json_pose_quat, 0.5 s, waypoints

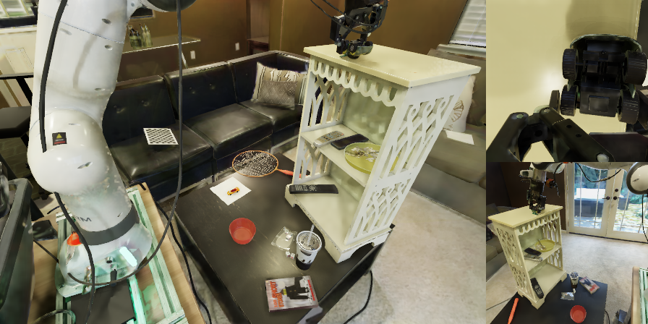R 753 6 765, 24 13 -96, -95 23 -20, 69. Camera 83 -487 912, 41 70 -59, 86 -52 -2
{"arm": {"position": [0.753, 0.006, 0.765], "rotation": [0.133, -0.621, 0.772, -0.026], "gripper": 0.069}}

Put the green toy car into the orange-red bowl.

{"arm": {"position": [0.722, 0.017, 0.802], "rotation": [0.122, -0.589, 0.799, -0.019], "gripper": 0.028}}
